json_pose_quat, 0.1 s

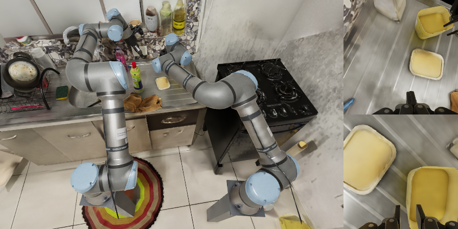R 795 21 224, 17 -9 -98, 81 -55 19, 24. L 830 255 333, 3 -41 -91, -83 -52 20, 1. Camera -193 4 1159, 56 2 -83, 6 -100 1
{"right": {"position": [0.795, 0.021, 0.224], "rotation": [0.081, 0.879, 0.467, 0.051], "gripper": 0.024}, "left": {"position": [0.830, 0.255, 0.333], "rotation": [0.178, 0.865, -0.456, 0.113], "gripper": 0.001}}

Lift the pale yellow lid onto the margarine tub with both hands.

{"right": {"position": [0.776, 0.031, 0.240], "rotation": [0.106, 0.835, 0.531, 0.096], "gripper": 0.000}, "left": {"gripper": 0.000}}
